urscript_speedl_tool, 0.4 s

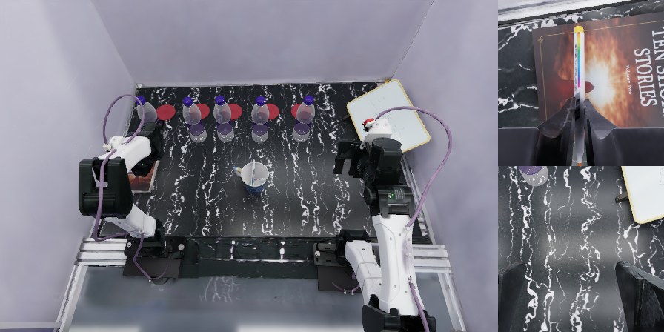R 285 710 424, 3 51 86, 100 0 -3, 91. L -435 888 488, -76 65 8, 16 6 98, 9. Camera 958, -3 87 49, 100 3 0

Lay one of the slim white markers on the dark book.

speedl(in_tool([0.000, 0.000, 0.000, 0.00, 0.00, 0.00]), a=5) # right
rq_move(0) # right
speedl(in_tool([-0.024, 0.002, 0.015, 0.01, 0.00, -0.06]), a=5) # left
rq_move(255) # left
